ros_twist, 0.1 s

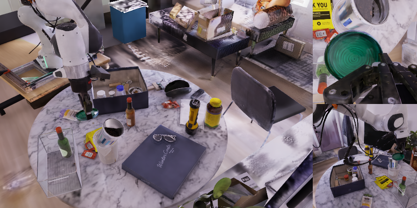R 759 -280 295, 24 -12 -96, 90 -34 27, 3. Camera 1427 -648 972, -50 57 -65, 75 66 0

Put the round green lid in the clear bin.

twist: {linear: {x: -0.109, y: -0.313, z: 0.047}, angular: {x: 0.07, y: -0.14, z: -0.65}}
gripper: {position: 0.000}
